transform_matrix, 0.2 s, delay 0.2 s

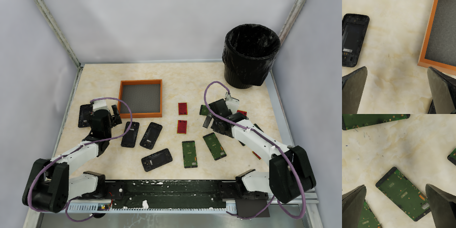R 268 -220 87, 53 -13 -84, -37 -92 -9, 86. L 328 311 101, 87 29 -40, 30 -95 -4, 86. Camera -154 -39 966, 49 4 -87, 1 -100 -4
right matrix: 0.765 -0.370 0.527 0.268 -0.359 -0.925 -0.127 -0.220 0.534 -0.092 -0.840 0.087; gripper: 0.086
left matrix: 0.391 0.300 0.870 0.328 0.083 -0.953 0.291 0.311 0.917 -0.042 -0.398 0.101; gripper: 0.086

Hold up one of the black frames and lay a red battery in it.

right matrix: 0.970 -0.168 0.178 0.327 -0.170 -0.985 -0.003 -0.093 0.176 -0.028 -0.984 0.063
left matrix: 0.666 -0.063 0.743 0.231 -0.048 -0.998 -0.041 0.226 0.745 -0.009 -0.668 0.060
